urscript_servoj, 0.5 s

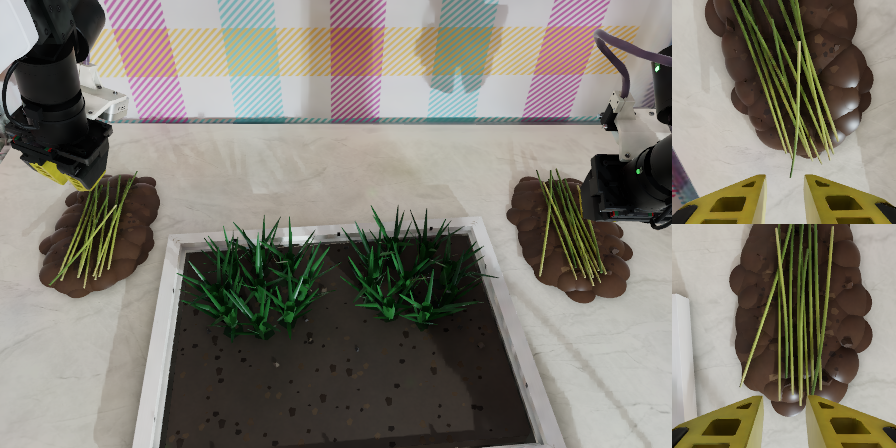R joints -3 96 75 -40 -2 -1, 415 -324 130, 48 0 -88, -2 -100 -1, 19. L joints -3 131 133 -86 -13 13, 462 315 140, 9 22 -97, -25 -94 -23, 19. Camera -30 -1 585, 68 -1 -73, -1 -100 0
servoj([-0.0569, 1.6760, 1.3020, -0.6912, -0.0366, -0.0214]) # right
rq_move(204) # right
servoj([-0.0559, 2.2876, 2.3202, -1.5045, -0.2223, 0.2220]) # left
rq_move(204) # left

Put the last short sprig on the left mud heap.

rq_move(201) # right
servoj([-0.0560, 2.2985, 2.3183, -1.5031, -0.2228, 0.2215]) # left
rq_move(199) # left
